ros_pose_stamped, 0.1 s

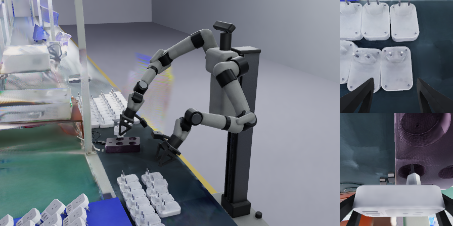R 556 -39 82, 46 -11 -88, 25 97 0, 82. L 483 373 89, 65 -1 -76, -1 -100 1, 53. Camera 921 1695 819, -32 -88 -34, -94 35 0
right_pose: {position: {x: 0.5556, y: -0.0392, z: 0.0823}, orientation: {x: 0.121, y: 0.963, z: -0.029, w: 0.241}}
right_gripper: {position: 0.0817}
left_pose: {position: {x: 0.4832, y: 0.3725, z: 0.0889}, orientation: {x: 0.938, y: -0.004, z: 0.347, w: 0.006}}
left_gripper: {position: 0.0528}

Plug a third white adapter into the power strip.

right_pose: {position: {x: 0.5547, y: -0.0389, z: 0.0725}, orientation: {x: 0.120, y: 0.963, z: -0.029, w: 0.240}}
right_gripper: {position: 0.0410}
left_pose: {position: {x: 0.4833, y: 0.3725, z: 0.0889}, orientation: {x: 0.938, y: -0.004, z: 0.348, w: 0.006}}
left_gripper: {position: 0.0536}
